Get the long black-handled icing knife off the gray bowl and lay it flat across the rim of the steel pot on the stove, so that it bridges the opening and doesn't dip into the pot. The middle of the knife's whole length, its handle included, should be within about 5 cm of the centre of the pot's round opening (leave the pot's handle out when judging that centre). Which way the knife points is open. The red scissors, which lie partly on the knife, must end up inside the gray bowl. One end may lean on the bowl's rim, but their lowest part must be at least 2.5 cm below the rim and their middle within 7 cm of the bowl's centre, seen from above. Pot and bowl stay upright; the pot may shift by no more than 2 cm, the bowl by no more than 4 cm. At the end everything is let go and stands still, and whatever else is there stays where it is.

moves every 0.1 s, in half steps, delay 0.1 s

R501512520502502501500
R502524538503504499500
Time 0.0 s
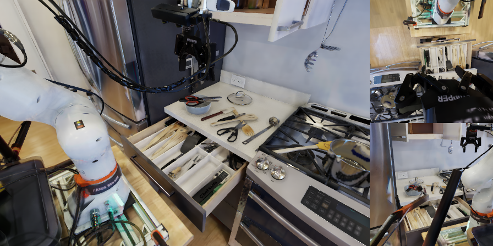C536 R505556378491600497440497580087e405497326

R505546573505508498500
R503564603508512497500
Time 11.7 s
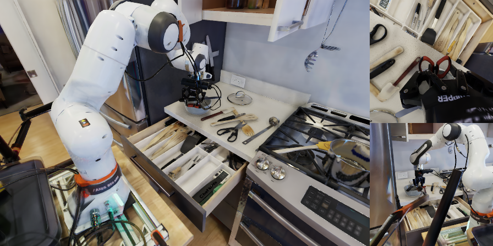C536 R509642483487599491404490528059e472521393

R513498501500492496510
R512498498500494496505
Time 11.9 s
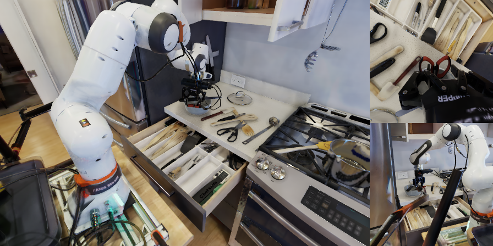C536 R510642484488599492404491527069e472522394

R508500497
R506502496
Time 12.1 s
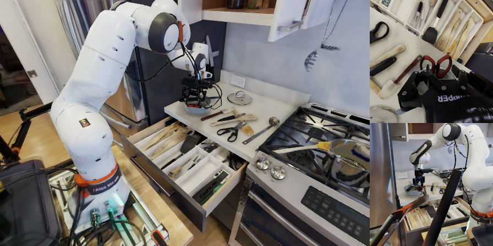C536 R510642484489599491404491526069e472522394

hold
hold
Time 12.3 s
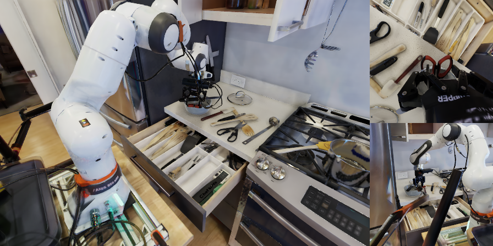C536 R511642484489599491404492525069e472522394

R502484501
R503466503
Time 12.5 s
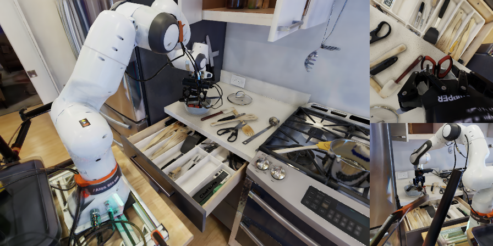C536 R511642484490599491403492525069e472522394

R505446504
R504428502
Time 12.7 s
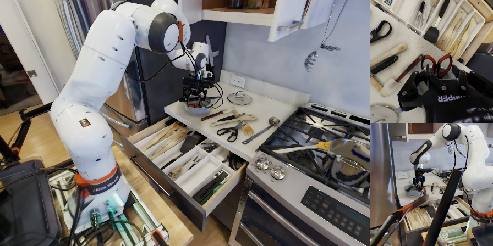C536 R512640485490599492403492525069e472521394

R498420504501508503500
R493416508505518504500
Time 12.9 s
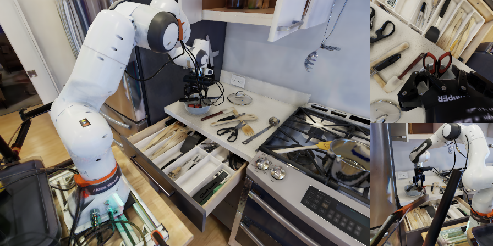C536 R514635485491599492403493525069e471520393

R483440515513536505494
R477464519519554506494
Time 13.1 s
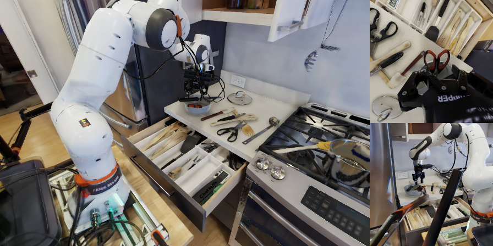C536 R514630488490599495405492529068e470519392

R476486521524566505492
R475500518526572506500
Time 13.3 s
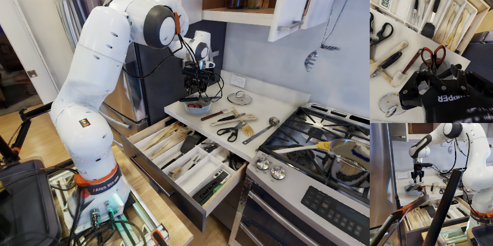C536 R513628491489599503410489541063e469517391

R475504514526576506494
R474500511527578507500
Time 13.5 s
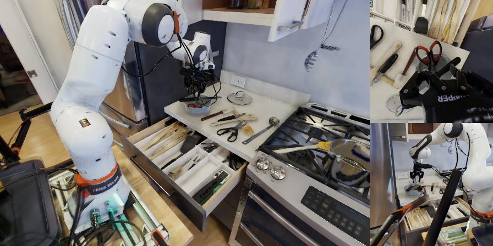C536 R512630495490599512418485555059e468516390

R475498509527578507493
R475496507527578507500
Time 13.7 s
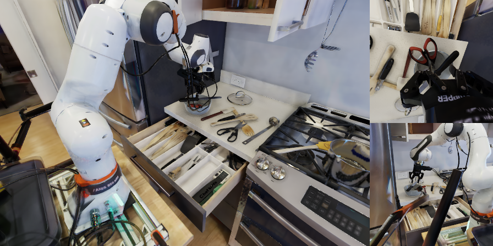C536 R511630497491598519426480565056e468515390

R474494507526576506494
R473494508526576506500
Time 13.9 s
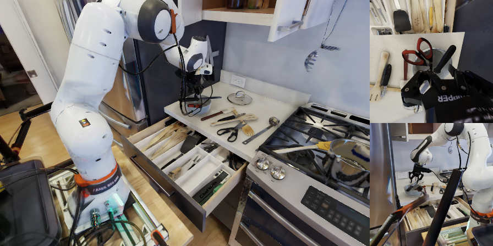C536 R511631500494596528439474575052e466514389

R474494507522570505495
R475494503519564506500
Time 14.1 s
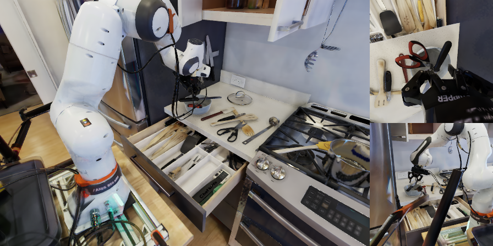C536 R509631503500593537456467584049e464513390

R480494496516552504500
R485494490513542505500
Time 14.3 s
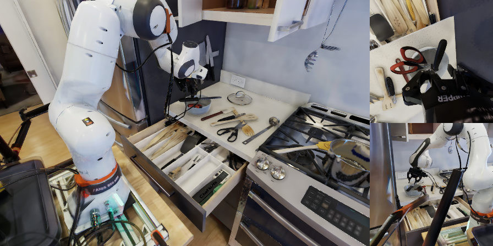C536 R508631505504591541467463587046e462513391

R490492483507530505500
R493490480504520506500
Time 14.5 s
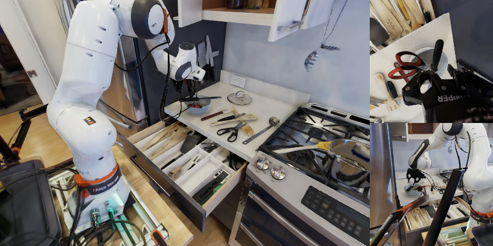C536 R507632505507590542471461588046e461513391

R496490479502514505500
R496490479500512504500
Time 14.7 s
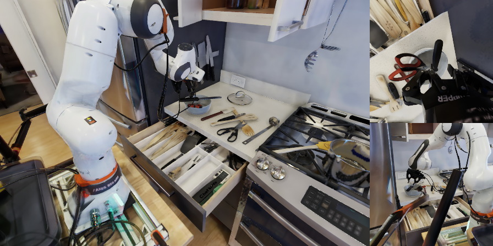C536 R507632506507590543474460588046e461512391

R494492478500510504500
R491492479500510504500
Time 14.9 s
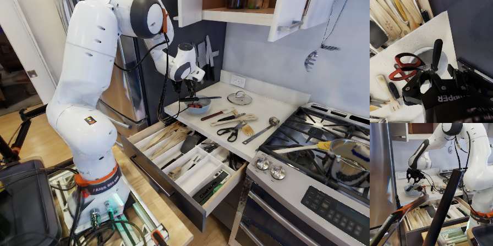C536 R508631505508590543475460588046e461512391

R490492481501508503500
R493494486
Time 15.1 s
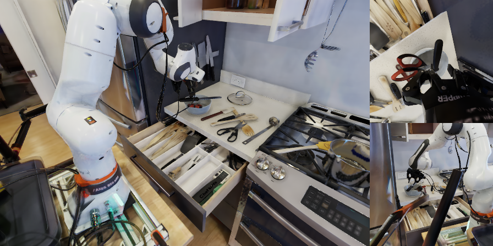C536 R507631504508590543477460589046e460512391

R495496491
hold
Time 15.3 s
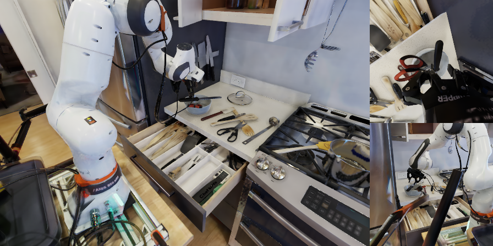C536 R507630503508590543479460589046e459510390

hold
R500502504
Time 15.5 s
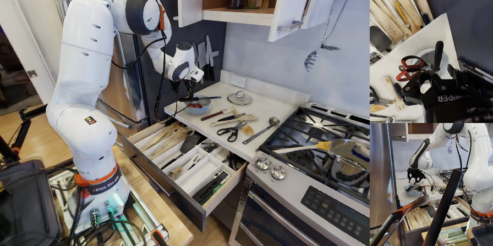C536 R506630502508590543479460589046e459510389

R502502505
R502502505
R502502505
R502502505
R502502505
R502502505
R502502505
R502502505
R502502505
R502502505
R502502505
R500504504
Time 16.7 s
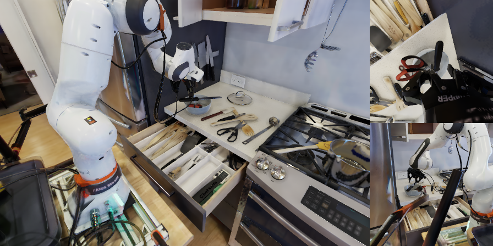C536 R507630502508590543479459589046e459510389

R500504504
R499502502
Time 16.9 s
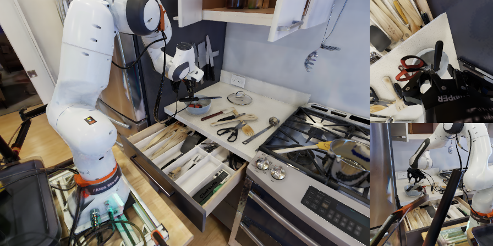C536 R507630503508590543479459589046e459510390

hold
hold
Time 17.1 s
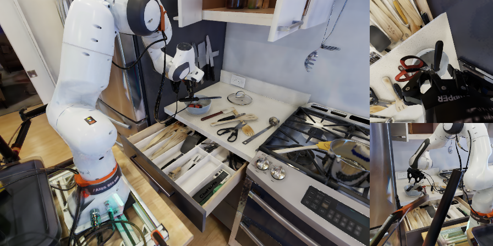C536 R507631503508590543479459589046e459511390

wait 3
R504516506
R505532513500502500500
R508548523
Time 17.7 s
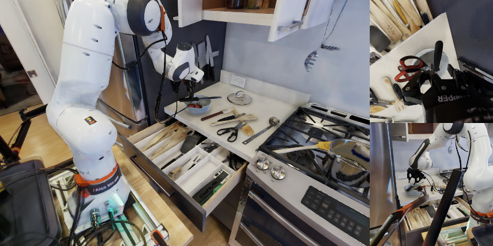C536 R507631503508590543479459589046e460511390

R508560529
R509562532
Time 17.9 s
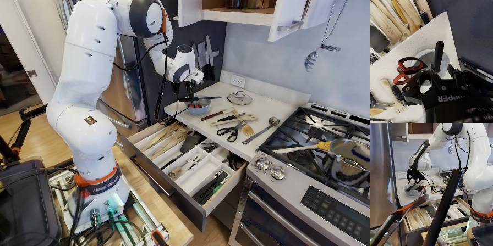C536 R507634504508590543480459589046e461513392

R511558531
R514546525
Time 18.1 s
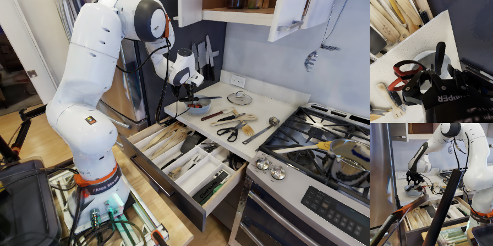C536 R507640507507590543480459589046e463516395

R513534521
R512520513
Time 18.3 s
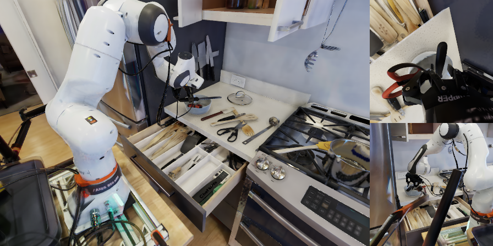C536 R507643508507590543481459589046e464519397

R510510508
R509504506
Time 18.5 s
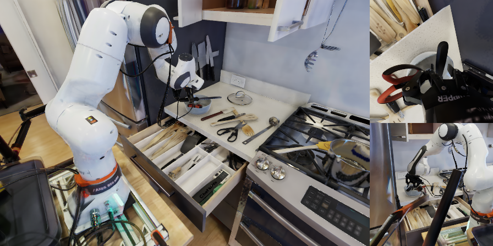C536 R507644509507590544481458589046e464520398

R507500503
R504502500499500497460
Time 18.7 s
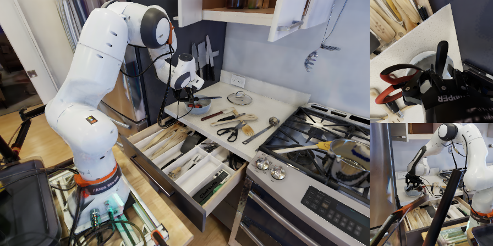C536 R508644509508590544480459589046e464520398

R503502499498502499460
R501502498498502499460
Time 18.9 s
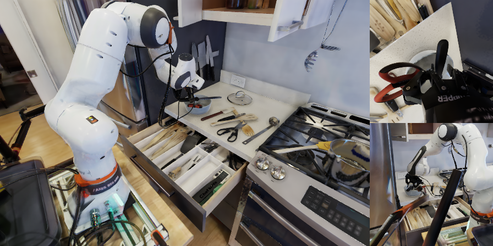C536 R508644509508590543479459589034e464520399

R500502500500502500466
R498502499499502502474
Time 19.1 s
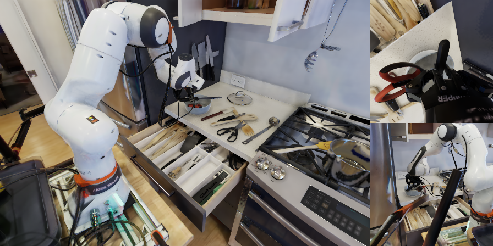C536 R508644509509590543480459589027e464520399

R498502499499500502474
R499500497499500502474
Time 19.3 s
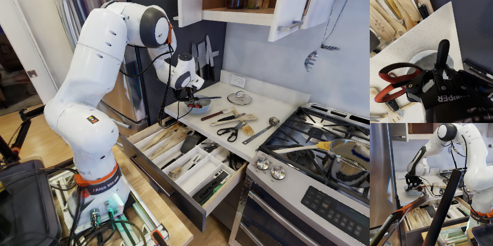C536 R508644509509590543480459589027e464520399

hold
R499486497
R499472497
R499454497
R497438497
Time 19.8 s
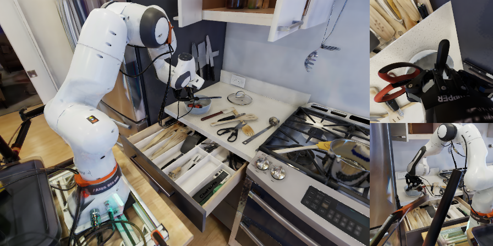C536 R509643510509590543480459589027e463520399

R496430494
R496430490
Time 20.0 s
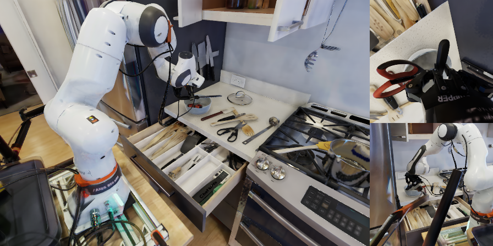C536 R509639511509590544480459589027e463519398

R495448487
R493466484
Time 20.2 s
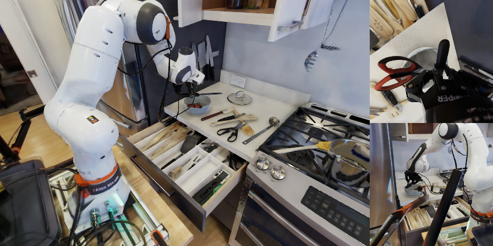C536 R509635511509589544480458589027e462517397

R494480483
R494488483
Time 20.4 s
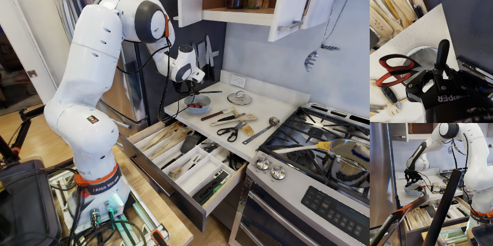C536 R509634511509589544480458589027e461517396

R494488483
R494488483
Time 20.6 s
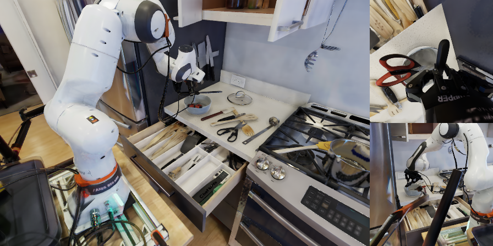C536 R509634511508590544480459589027e461516396

R493488484
R495488487
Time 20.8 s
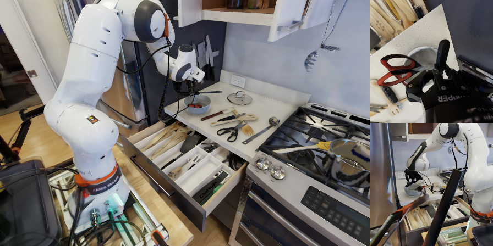C536 R509634511508590543480459589027e461516395

R496492490
R499496493
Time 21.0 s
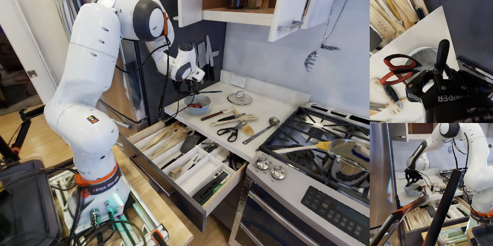C536 R508633510508590543480460589027e461515395

hold
hold
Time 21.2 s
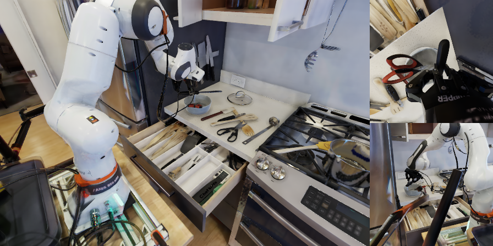C536 R508632509508590542480460589027e460514394

R501504503
R503502503
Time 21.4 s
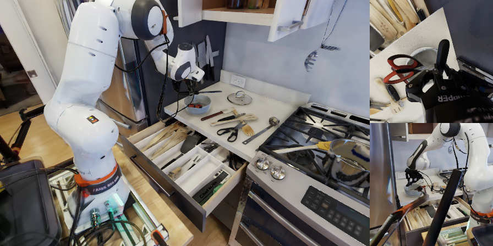C536 R508633509508590542480460589027e460514394

R502502505
R502502505
R500502504
R500502504
R500502504
R500502506
R500502506
R500502506
R500502506
R500502506
R500502506
R515496491501502498490
R528490475501506498490
R554480442501510498490
R576470414501514498490
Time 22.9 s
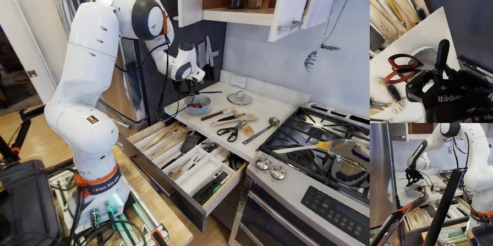C536 R511633507509590542483459590027e461514393

R592458380501516498490
R597450356499518497490
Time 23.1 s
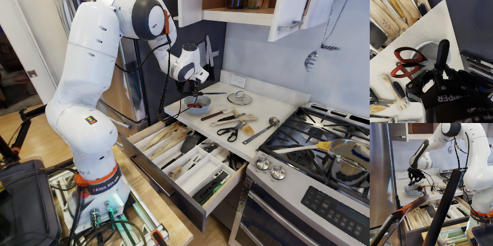C536 R519631502510590542488459590027e463513391

R595450342499518497490
R588450337499518497490
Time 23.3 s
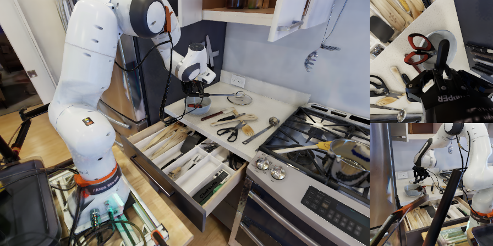C536 R526629494513590542492459591027e464511387

R580456336499518497490
R576460334496518498490
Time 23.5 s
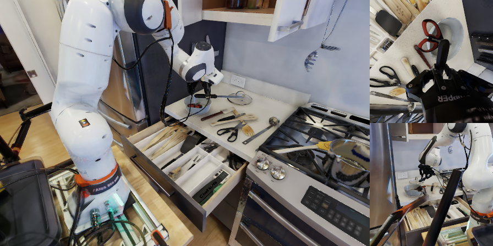C536 R535626483515590542497458591027e464508382

R573464336496518498490
R572468335496518498490
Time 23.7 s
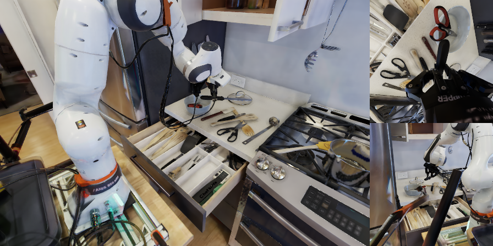C536 R545623470519590540503458591027e464505376

R573470336497518501490
R576474334497518501490
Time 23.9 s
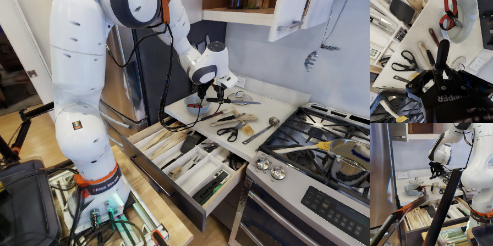C536 R550622461521589540507458591027e464504373

R578476335497518501490
R580476336496518500490
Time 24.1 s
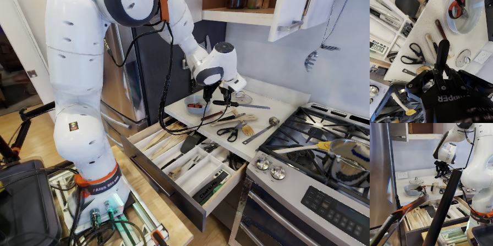C536 R559620447523589538514458590027e464502368

R582480341497520501490
R583480344498520499490
